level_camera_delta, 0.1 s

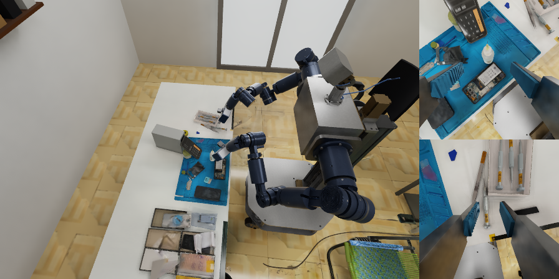R 65 1119 988, -33 94 12, 33 -1 95, 31. L 46 1060 687, -35 87 36, 72 1 69, 70. Camera 1197, -1 80 59, 100 1 0

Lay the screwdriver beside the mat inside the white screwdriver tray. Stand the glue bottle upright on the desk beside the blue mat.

R496529494500494500491 L490519510501500500488
